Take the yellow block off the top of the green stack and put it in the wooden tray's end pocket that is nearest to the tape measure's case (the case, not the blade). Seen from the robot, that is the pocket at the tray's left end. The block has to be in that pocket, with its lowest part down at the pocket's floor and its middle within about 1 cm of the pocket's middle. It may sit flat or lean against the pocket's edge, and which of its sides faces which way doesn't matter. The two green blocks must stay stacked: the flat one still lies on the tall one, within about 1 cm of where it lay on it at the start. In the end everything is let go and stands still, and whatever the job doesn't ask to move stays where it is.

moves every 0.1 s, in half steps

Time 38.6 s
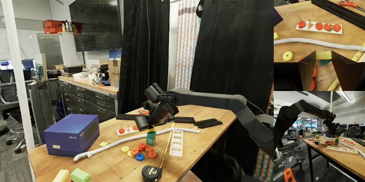C514 R510592411470576558589501545028

R517460487
R521464485
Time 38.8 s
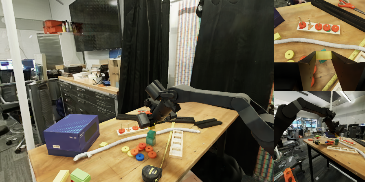C514 R511588410470576558589501545028

R521468483
R512486491
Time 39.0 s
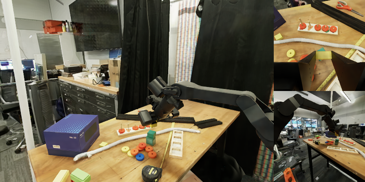C514 R513585409470576558589501545028

R504496496
hold
